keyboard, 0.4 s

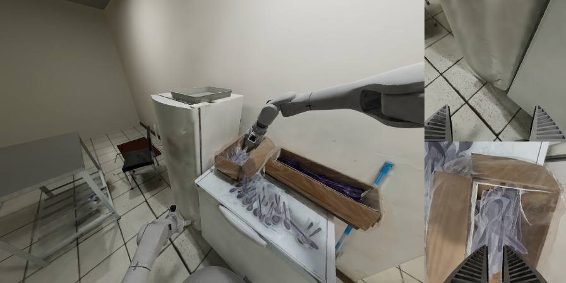R 225 457 650, -12 92 37, -82 -30 49, 22. L -200 840 387, 0 87 50, 100 0 0, 119. Base. Camera 663, 1 52 86, 100 -1 0

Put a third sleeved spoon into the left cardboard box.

R> d46 f34 s52 k2 q11 l8
